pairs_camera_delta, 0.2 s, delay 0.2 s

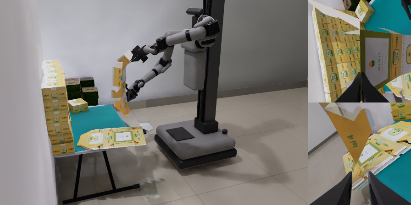R -189 -19 2004, -12 44 -89, -85 42 32, 23. L -142 -260 1755, -71 41 58, 62 76 22, 1. Base. Camera 824, 0 -94 -34

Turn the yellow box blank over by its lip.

R: position x=+9 y=+22 z=-8 rotation rx=-3.9 ry=+3.2 rz=-9.9 grip=+1 | L: position x=+0 y=+0 z=+0 rotation rx=+0.0 ry=+0.1 rz=+0.0 grip=-1 | base forward=+0 left=+0 turn_left=+0.0
